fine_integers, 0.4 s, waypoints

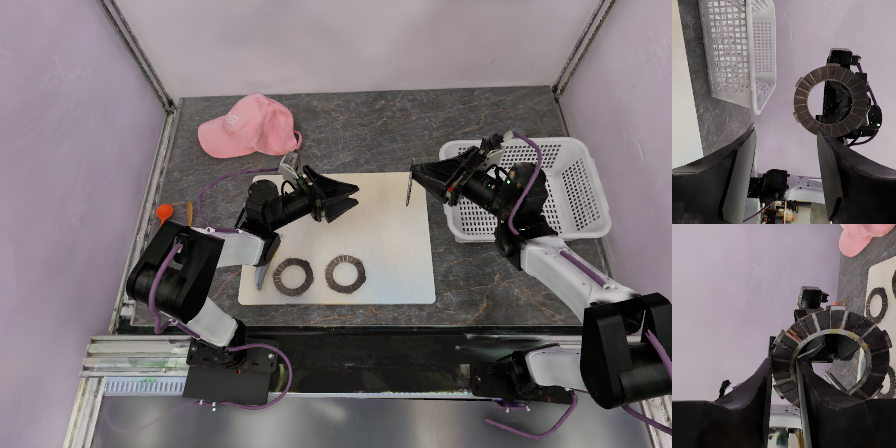R 330 -64 271, 59 81 -1, 6 -6 -100, 19. L 321 71 181, 59 -81 -5, 2 -5 100, 48. Camera -133 5 945, 44 10 -89, 11 -99 -6
32994,-6377,27137,-15557,4270,-5567,1894,32105,7079,18112,15693,4959,4989,4809

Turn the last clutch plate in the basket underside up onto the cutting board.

31492,-1374,27775,-15214,3353,-4543,0,31890,4389,20137,15165,3685,4748,4802
